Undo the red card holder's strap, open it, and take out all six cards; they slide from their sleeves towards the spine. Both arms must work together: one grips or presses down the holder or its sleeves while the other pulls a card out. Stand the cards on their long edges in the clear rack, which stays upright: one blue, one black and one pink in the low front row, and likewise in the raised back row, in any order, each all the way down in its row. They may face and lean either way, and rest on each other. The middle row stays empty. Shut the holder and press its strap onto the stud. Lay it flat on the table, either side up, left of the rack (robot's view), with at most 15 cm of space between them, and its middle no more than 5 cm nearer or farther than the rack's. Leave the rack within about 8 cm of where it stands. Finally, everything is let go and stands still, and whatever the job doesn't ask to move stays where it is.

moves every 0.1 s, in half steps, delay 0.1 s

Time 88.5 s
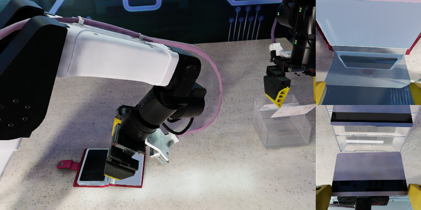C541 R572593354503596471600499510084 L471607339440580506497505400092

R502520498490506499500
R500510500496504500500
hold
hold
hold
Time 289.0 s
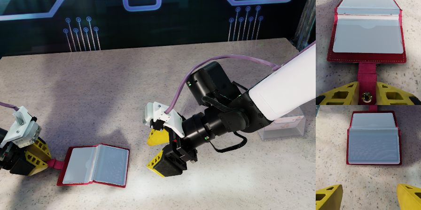C541 R492609336419558499499501600060 L436614339575566501501500400020

L538482494497500488500
L530482494499498488500
L522484495501496490500
L520484497501496490500
L518484497501498490500
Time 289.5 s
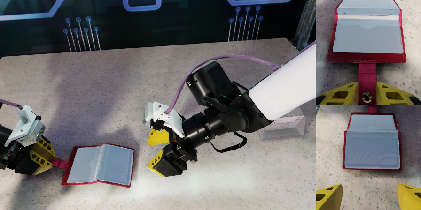C541 R492609336419558499499501600060 L439614338576565498500498400020

L518484499503498490500
L518484499503498490500
L516486497502498492500
L512488499
L506490502
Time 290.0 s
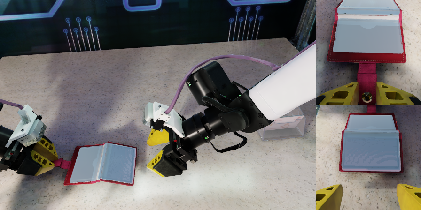C541 R492609336419558499499501600060 L441612337578562499500498400020

L502494504
hold
hold
hold
hold
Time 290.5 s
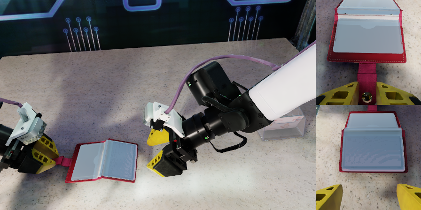C541 R492609336419558499499501600060 L441612338579562500501499400020

hold
R492502505502500504500
R483506511503500508500
R475524512505500510500
R467538514505500512500
R469540508503500510500
R476534503502502508500
R476518497502500506500
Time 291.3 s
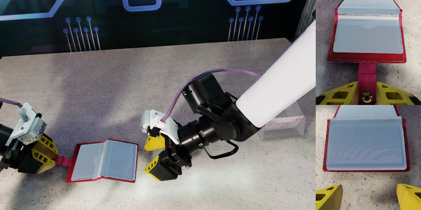C541 R489617339418557499500502600060 L441612338579562500501499400020

R474508494500500504500
R468504496 L498502500
R460500500 L498502502
R454490503 L496508504500500506500
R451478509504502504500 L494514506499498510500
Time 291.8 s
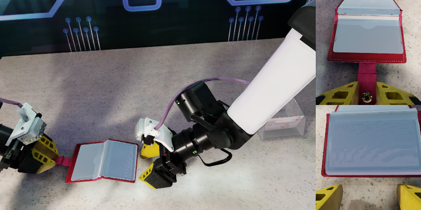C541 R485619336419558497499504600060 L441612338579562500501499400020

R457470509504502504500 L494524506499498516500
R459462508504502504500 L496532504499498522500
R462456506503500508500 L502530500499498520500
R461450508505498510500 L506524498497500516500
R463448512509498515500 L506514498498498508500
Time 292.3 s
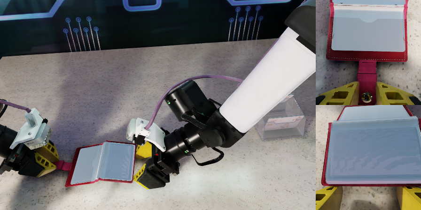C541 R484620336421561497500506600060 L440616338570571501501500400020

R463448514511498515500 L508506498
R467452510509498515500 L506504496
R467452510509498515500 L504500498
R469452510509498515500
R469454510509498515500
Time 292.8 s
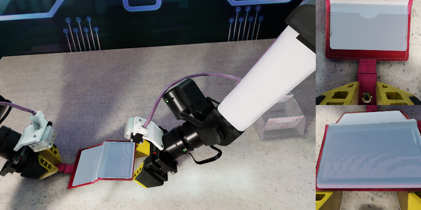C541 R482618336420560497500505600060 L441617338569572501501500400020

R473456508509500513500
R481466509507500510500
R490480507506500506500
R498494506
hold
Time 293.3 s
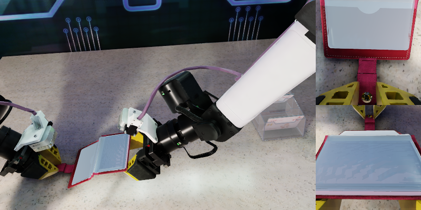C541 R478613338417556499500502600060 L441617338569572500502499400020

R504504500
R504504498
R504504498
R504506498
R504506498
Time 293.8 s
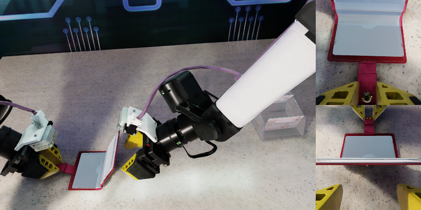C541 R478612338417556499500501600060 L441617338570572500502499400020

R504506498
R504506498
R504506498
R504506498
R502506498
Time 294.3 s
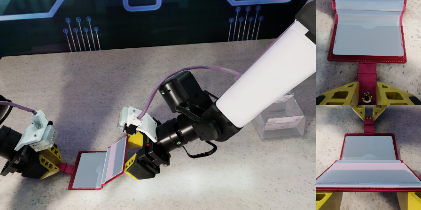C541 R478612338417556499499501600060 L441617338570572500502499400020

R502504498
R500502496
R498498498496502498500
R484486497
R470474498496504500500
R450466499498504504500
R438462502498504508500
R444474503498504508500
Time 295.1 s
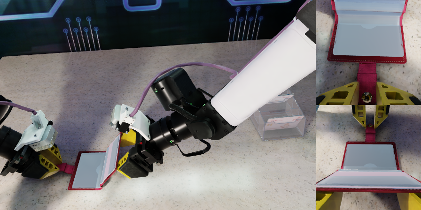C541 R472608337416554499498500600060 L441617338570572500502499400020

R450488503496504506500
R468506504496504502500
R478518505494504498500
R488522505494504496500
R490520505494504498500
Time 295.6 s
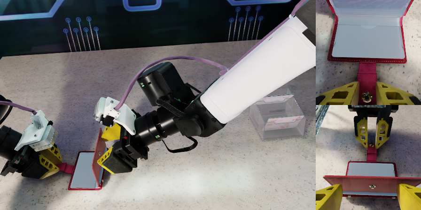C541 R467604337414550499498499600060 L441617338570572500502499400020

R490520505494504498500
R490522505494504496500
R492518503496504498500
R496508504
hold
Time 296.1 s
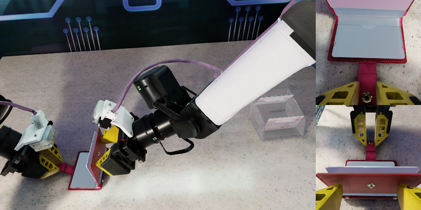C541 R466607337414552499499501600060 L441617338570572500502499400020

hold
hold
hold
hold
hold
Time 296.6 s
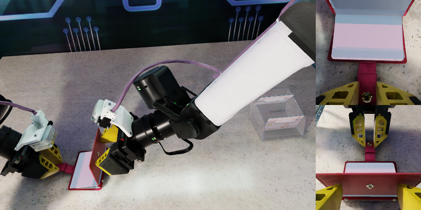C541 R466607337414551499500501600060 L441617338570572500502499400020

hold
hold
hold
hold
hold
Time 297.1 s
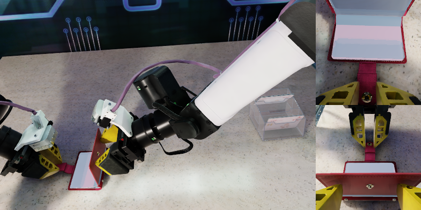C541 R466607337414551499500501600060 L441617338570572500502499400020

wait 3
R492498502500500502500 L500500500500502500490
R482496503502500506500
R466498504501500512500
R450496505503500518500
R446502501503500522500
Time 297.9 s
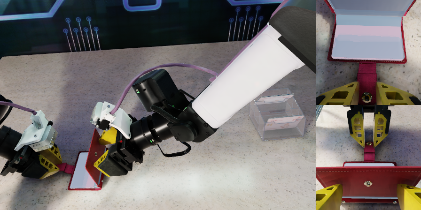C541 R464609338413550499500501600060 L441617338570572500501500400020

R452508499503500522500
R472514500501500518500 L500500500498500500524
R488518499501500514500 L500500498496500500524
R504516498499500510500 L500490496496500500539
R518520495498500506500 L498480494494500498523
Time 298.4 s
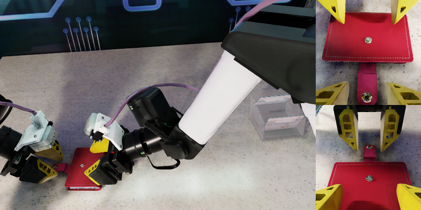C541 R458615338409542500500500600060 L441617338570572500501500400053

R527524490 L498472496496500500540
R527526488494500500500 L498466498498500500531
R525526490492498498500 L498470502500498500517
R523526489490498493500 L498478502
R521526489490498493500 L498486502
